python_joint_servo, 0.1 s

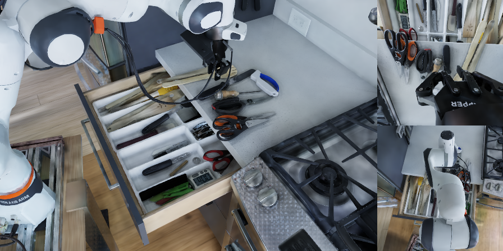R joints 9 29 15 -89 -6 119 6, 646 261 87, 1 3 -100, -33 94 2, 38. Camera 376 -559 798, 14 64 -75, 98 -21 0
arm.servo_j([0.159, 0.503, 0.265, -1.554, -0.108, 2.084, 0.098])
arm.gripper.move(0.038)

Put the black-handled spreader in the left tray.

arm.servo_j([0.173, 0.569, 0.260, -1.449, -0.134, 2.029, 0.064])
